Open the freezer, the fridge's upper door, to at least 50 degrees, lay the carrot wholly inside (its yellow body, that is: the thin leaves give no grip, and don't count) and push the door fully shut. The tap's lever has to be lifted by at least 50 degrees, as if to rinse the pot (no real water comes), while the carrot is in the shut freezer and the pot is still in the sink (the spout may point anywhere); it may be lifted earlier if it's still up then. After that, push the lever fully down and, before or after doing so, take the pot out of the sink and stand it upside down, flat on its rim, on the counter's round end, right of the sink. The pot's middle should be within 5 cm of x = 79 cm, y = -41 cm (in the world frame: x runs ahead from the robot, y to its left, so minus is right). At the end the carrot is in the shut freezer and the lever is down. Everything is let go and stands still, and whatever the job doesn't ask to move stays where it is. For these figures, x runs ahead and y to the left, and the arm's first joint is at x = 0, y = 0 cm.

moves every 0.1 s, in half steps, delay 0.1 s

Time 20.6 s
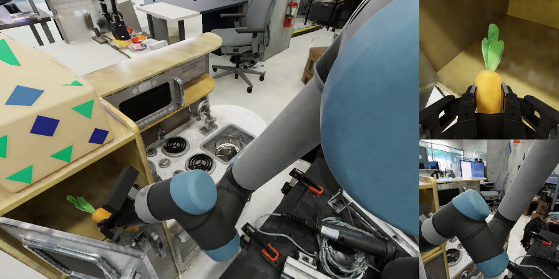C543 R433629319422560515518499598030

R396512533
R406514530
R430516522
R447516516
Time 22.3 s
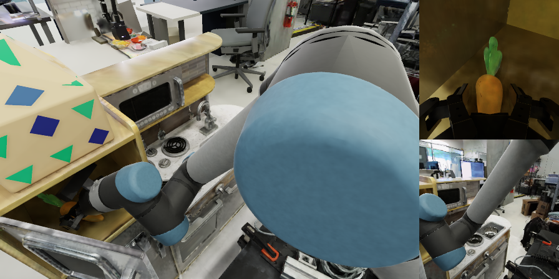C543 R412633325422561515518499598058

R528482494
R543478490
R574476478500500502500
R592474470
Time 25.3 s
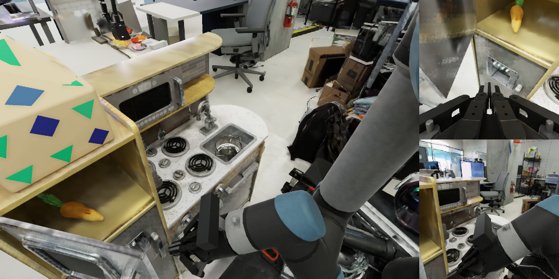C543 R484630297422563504505500600001

R532520399
R510518401
R481514415498502500499
R466508433
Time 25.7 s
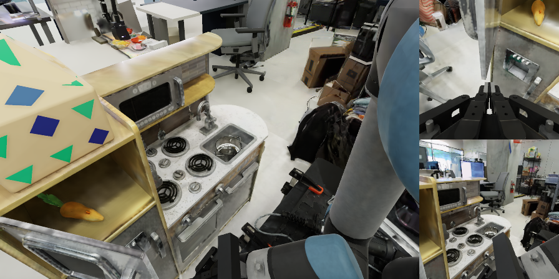C543 R489633277422562502503500600001

R457506463500504502499
R457504484
R467504509500506500499
R476504522500506498499
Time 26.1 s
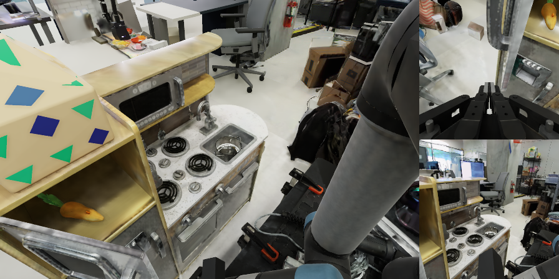C543 R481633273421561504505500600001

R491502541500510500499
R500500554500510500499
R508500572500514500499
R509502582500516500499
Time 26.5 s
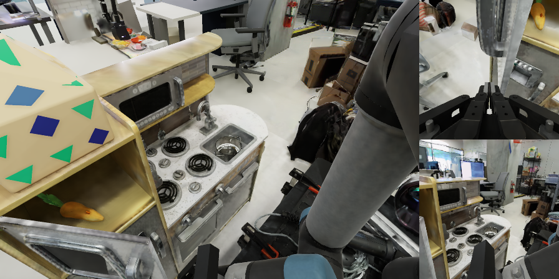C543 R481633280422562508510500599001

R502502592500518500499
R496502599500516500499
R484504602500516498499
R476502600500514500499
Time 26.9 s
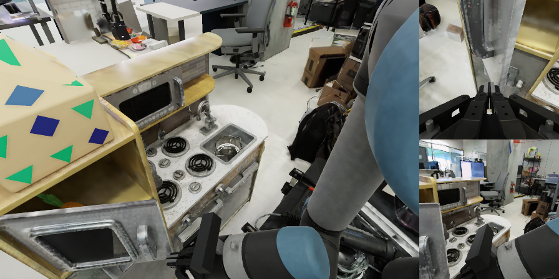C543 R481633297423562516521500598001

R462500597500514500499
R458500596500512500499
R453502588500512500499
R455502582500512500499
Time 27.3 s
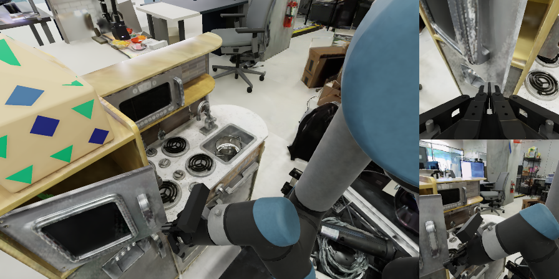C543 R473633316425562523530500596001

R459502564500510500499
R466502553500508500499
R475504536
R480506530500504500499
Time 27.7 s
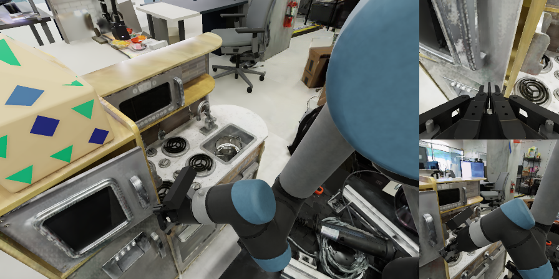C543 R467633325426561527534500594001

R486506519
R489506515498504498499
R491506511
R493506511
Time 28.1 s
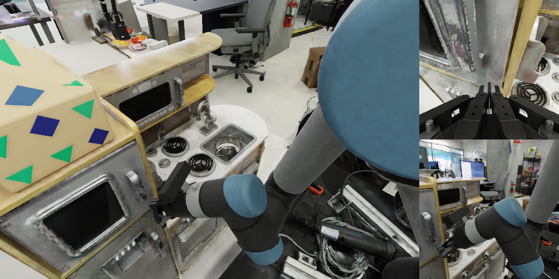C543 R465633329427562528536500593001

R495502508
R497504506
R496504504
R496502502
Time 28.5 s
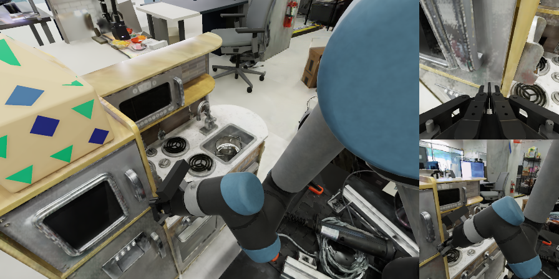C543 R464633330427562528536500593001

R498504502
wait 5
R508494497
R516488495
R534476497
R548468502
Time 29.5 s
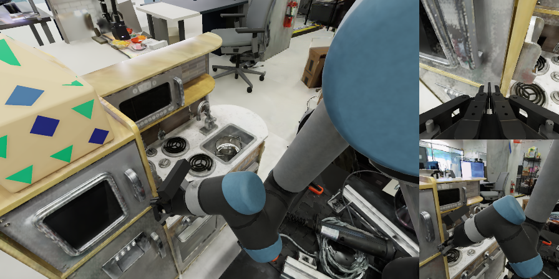C543 R466632329427562528536500593001

R569464528502500500539
R580466552502498502539
R590478589500496502539
R591486609500496502526
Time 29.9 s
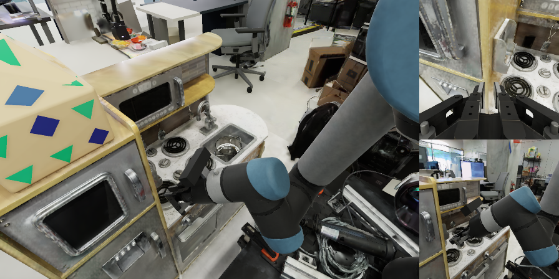C543 R478627336427562528536500593020

R587498629500496500513
R581504634502496500500
R570518641500494502500
R562524645502494504500
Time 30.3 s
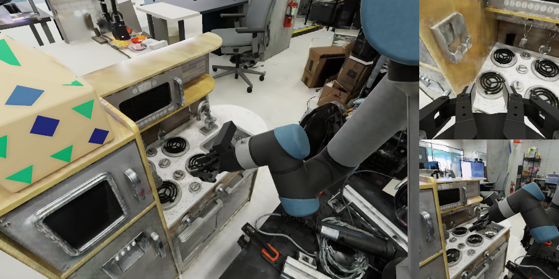C543 R495628362425561526533500595040

R556534650500494504500
R554536650
R552540650500496504500
R552540650502494504500
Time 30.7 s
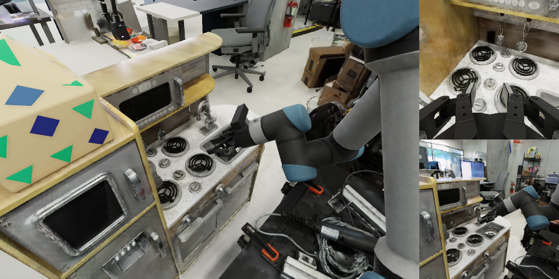C543 R504634390424560524530500595040

R552540650502494504500
R552540650500494502500
R552540650500496504500
R552540650500494504500
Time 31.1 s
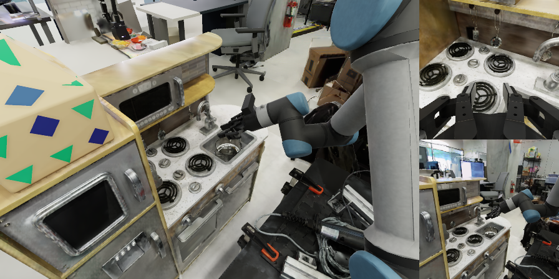C543 R513641414422558522527500596040

R548540643496498504500
R544538639493500507500
R532540624479510510500
R523538614469514515500
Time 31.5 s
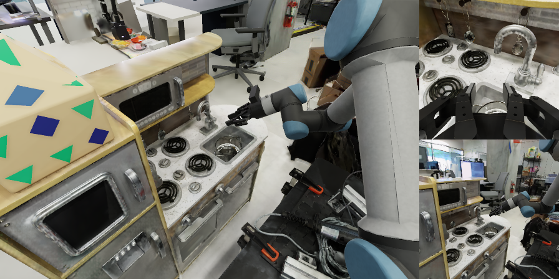C543 R522648444419556519526506596040

R512538599455522518500
R508536592449526520500
R503538586444528521500
R503536586444528521500
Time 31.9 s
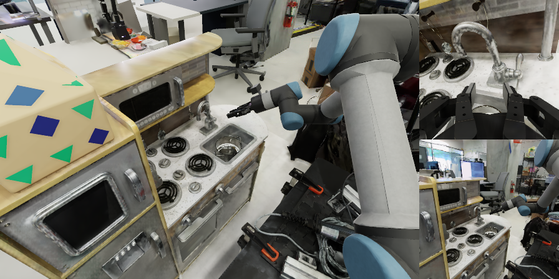C543 R524654459416552516537533587040

R499538584446526521500
R495538581449524520500
R476540572460514521500
R461542565468506523500
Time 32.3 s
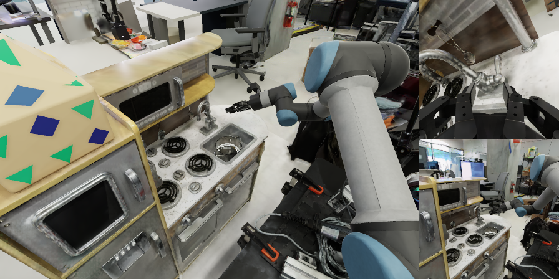C543 R523661475412545513542564564040

R448542548482498520500
R443538537489494517500
R454528522497494512500
R465520515497494510500
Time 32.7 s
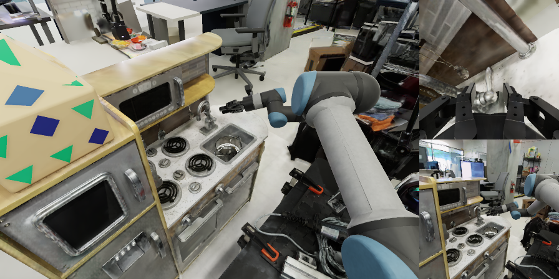C543 R514667484407536508534575557040

R482512503
R490506501
R498502498
hold
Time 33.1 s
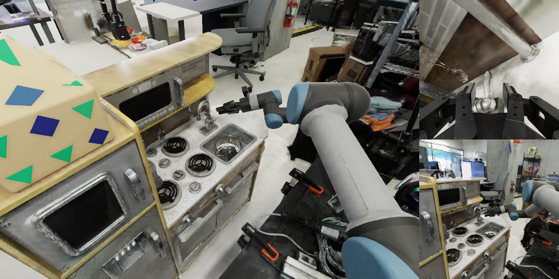C543 R511669486406533506530577556040

R498502496
R498502496
hold
hold
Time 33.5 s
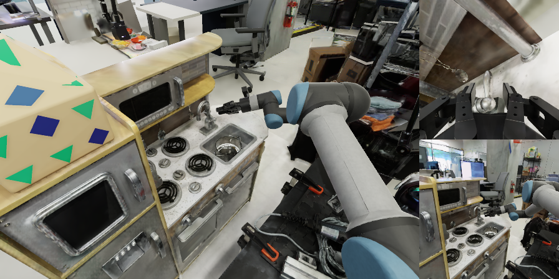C543 R511669485406533506530577556040

hold
R492502501500500500494
R486504501500500500494
R468510501500500500495
R458516501
R446520502
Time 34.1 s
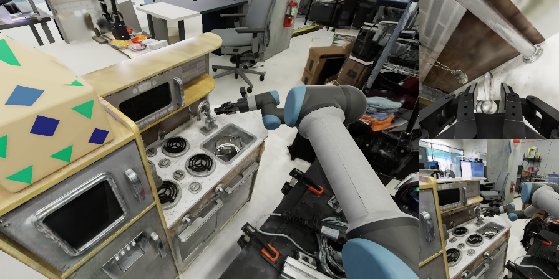C543 R506671485406532505530577556034

R446520502
R454518502
R464516501
R478508502
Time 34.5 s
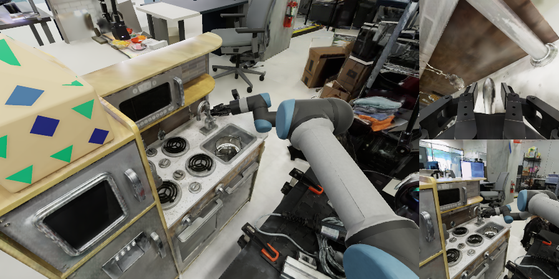C543 R498674486406532505530577556034

R486506501
R496502502
hold
hold
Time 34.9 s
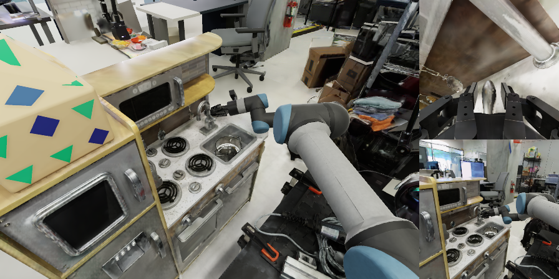C543 R496674486406532505530577556034

hold
R500500502502500500488
R500500500502500500488
R500498500506498500489
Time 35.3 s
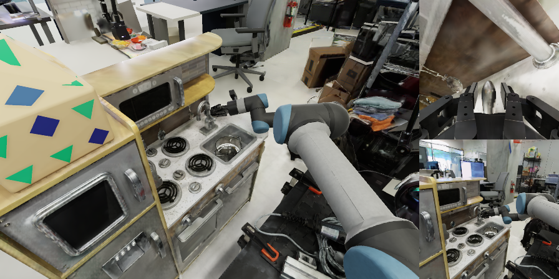C543 R496674486406532506530577557023

R502498498508498499500
R502492498518494499500
R504486498524492500500
R506476498536488501500
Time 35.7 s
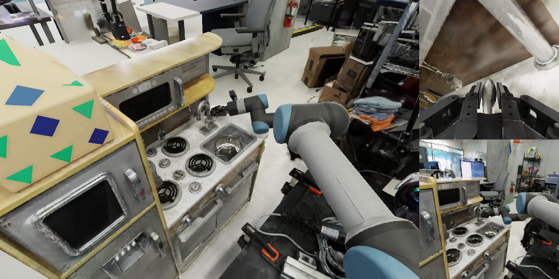C543 R496674485406532505528571565022

R510470495542486501500
R513466493546486500500
R515464493548486500500
R519466490548486502500
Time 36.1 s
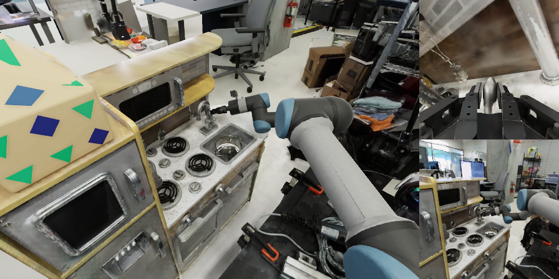C543 R498671484405531506522554581022

R521466488548484502500
R523470486542486503500
R521472488538490501500
R515480491526494502500
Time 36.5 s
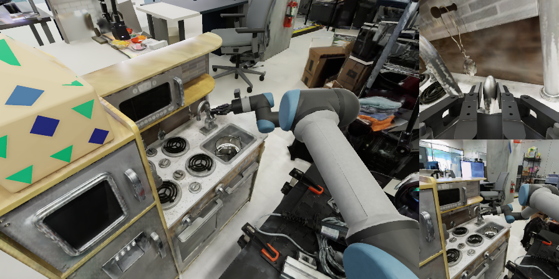C543 R501667480404528505513527595022

R512482495518496501500
R506486500508498501500
R504486502
R502490504
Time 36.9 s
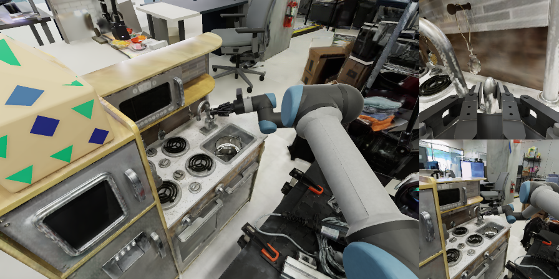C543 R502666480404528506512519597022

R502492502
R502492502
R502492502
R502494502
R502496502
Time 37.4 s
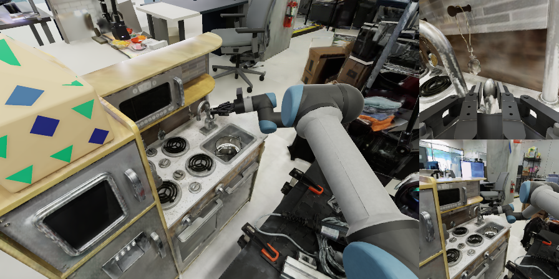C543 R503665480404528506512519597022

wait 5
R496500502496500498500
R494502504490502499500
R489506511478506500500
R483512513470510500500
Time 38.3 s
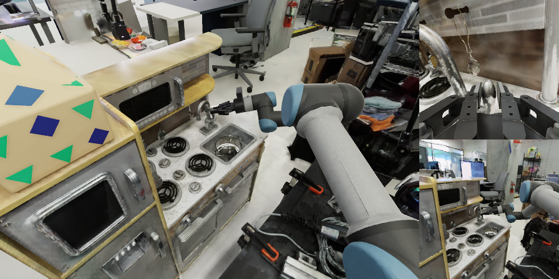C543 R502665481404528506513525596022

R477522516458512499500
R475528516454514498500
R477532514450516498500
R481536512450516498500
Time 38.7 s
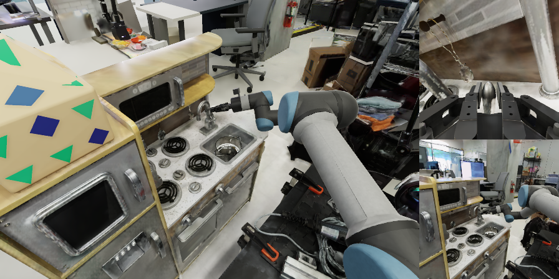C543 R499667484405530506520546586022

R487536507452514500500
R488534505456512500500
R490530501464512499500
R492528499470510498500
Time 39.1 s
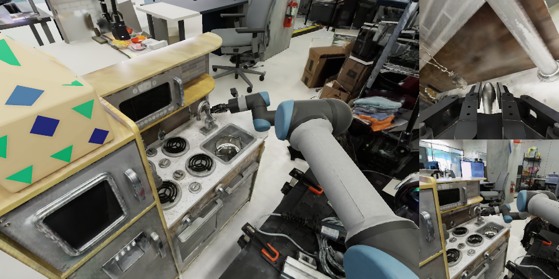C543 R497671486405532506528571565022

R494524497478508500500
R496520496482506499500
R496518496486504499500
R496516496490502499500
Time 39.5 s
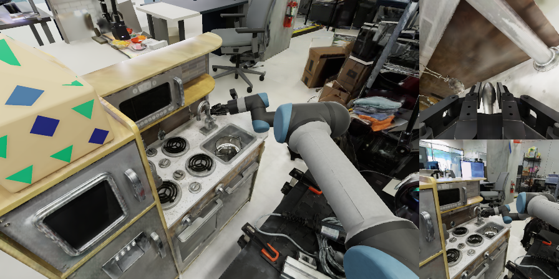C543 R497673486406533506530578555022

R496512496
R496512496
R496512496
R496512496
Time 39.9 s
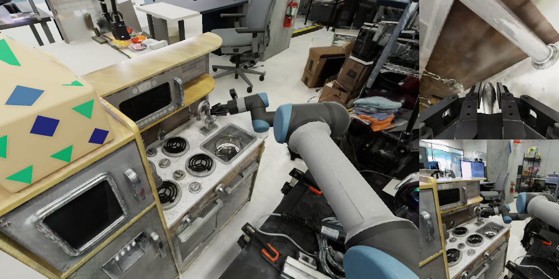C543 R496674486406533506531579554022

R498508496
R500506498
R500506498
R500506498
R500506498
R500506498
R500504500
R500504500
R500504498
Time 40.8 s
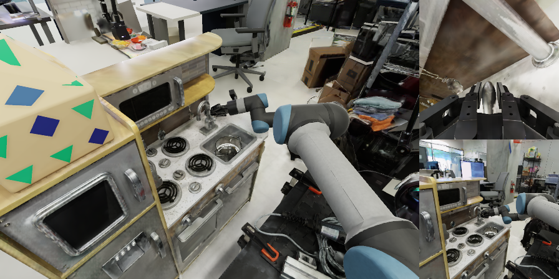C543 R496674486406533506530579553023

R502504498
R502504500
hold
hold
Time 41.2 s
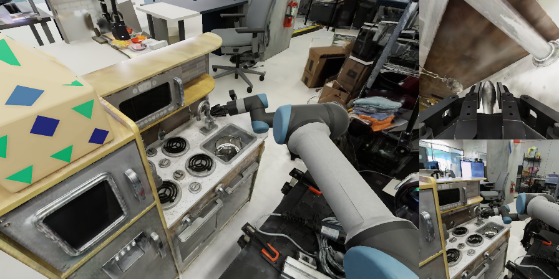C543 R496675486406533505530579553023

hold
hold
R502502500500500500512
R504502500500500500512
R514498501500500500511
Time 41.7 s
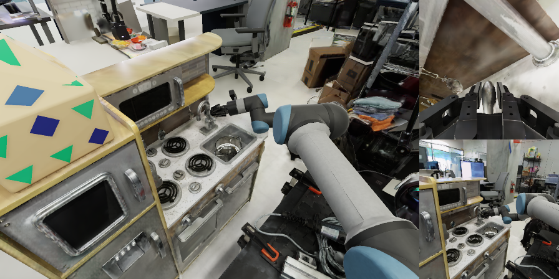C543 R496675486406533505530579553034

R526492500
R544480500
R558470499
R572462496496506496487
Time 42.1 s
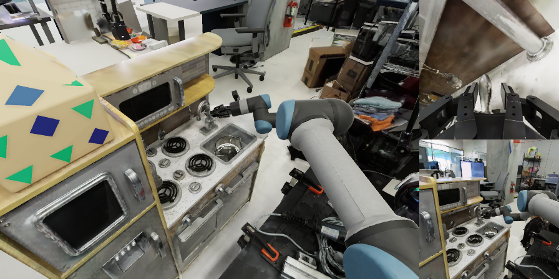C543 R503674485406533505531579553034

R576456492489510493487
R573454482474520482488
R566452476466528477500
R559456467453538468500
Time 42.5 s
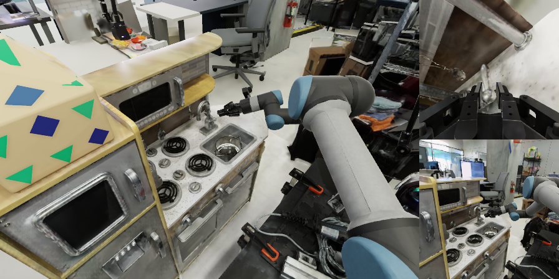C543 R514670482409541509541582541021

R555454465451542466500
R543460460449546464500
R531466457453548464500
R512476453457554463500
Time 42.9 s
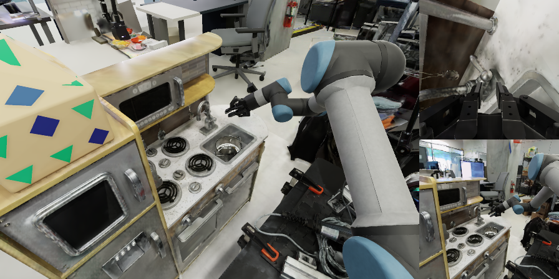C543 R524665474424564514564577500021

R500482452461558463500
R488490449465560463500
R482492449467560463500
R479492446469562462500
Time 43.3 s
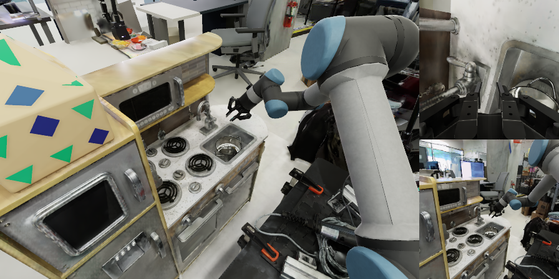C543 R524665465449584519572554457021

R479492446469562462500
R481494445467562463500
R481494445467562463500
R482490453471556466500
